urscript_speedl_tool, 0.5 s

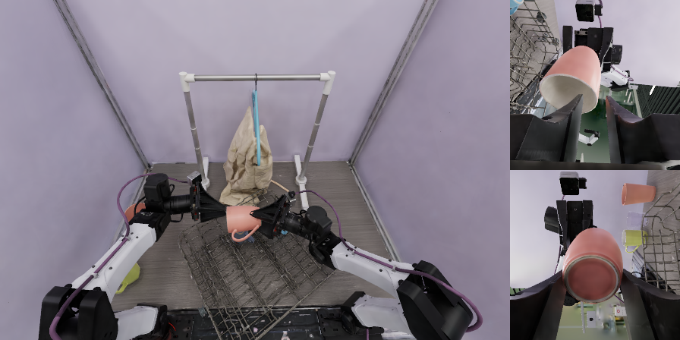R 2 592 338, -91 0 42, 0 100 -2, 66. L -102 554 350, 97 11 21, 10 -99 3, 31. Camera 851, 0 73 68, 100 0 0

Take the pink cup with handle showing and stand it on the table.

speedl(in_tool([0.000, 0.001, 0.000, 0.00, 0.00, 0.00]), a=5) # right
rq_move(181) # right
speedl(in_tool([0.000, 0.000, 0.000, 0.00, 0.00, 0.00]), a=5) # left
rq_move(164) # left
